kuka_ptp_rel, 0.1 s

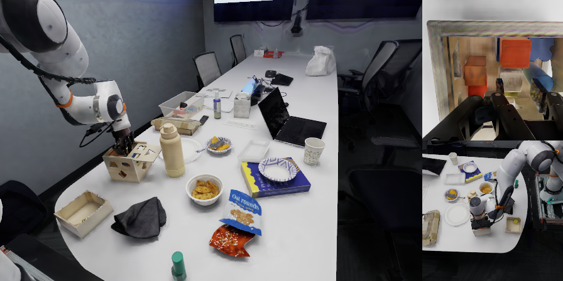R joints 20 40 6 -108 -9 149 108, 564 275 103, 1 0 -100, 97 23 1, 36. Camera 27 -412 649, 76 37 -53, 41 -91 -4

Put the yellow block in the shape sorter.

PTP_REL {A1 -0.40, A2 -1.93, A3 0.50, A4 -0.26, A5 0.21, A6 -2.00, A7 -1.25}
GRIP(35.9)
